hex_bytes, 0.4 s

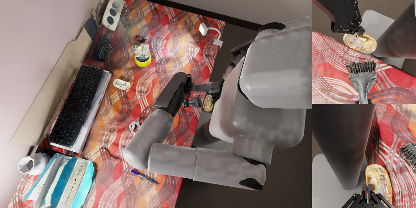R 321 1021 333, -37 65 -67, -91 -10 40, 2. L 154 954 309, 19 98 2, 12 0 -99, 16. Camera 1025, 0 95 30, 100 0 0

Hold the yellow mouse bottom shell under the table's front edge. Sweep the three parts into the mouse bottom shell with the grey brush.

8B082875C80C7FC7FDFFF77D8548267FE85B7E6FFF
